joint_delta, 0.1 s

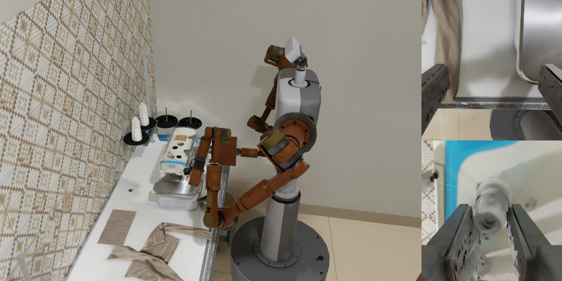R joints 116 -105 -152 -97 -68 85 153, 354 -41 175, 100 0 0, 0 -14 -99, 18. L joints 47 95 -56 -122 -28 139 -72, 367 246 189, 24 0 -97, 1 -100 0, 50. Camera 111 1553 1330, 11 -82 -56, -99 -14 0

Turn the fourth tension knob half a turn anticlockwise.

R501500499500501501389498 L499505504500504503494499
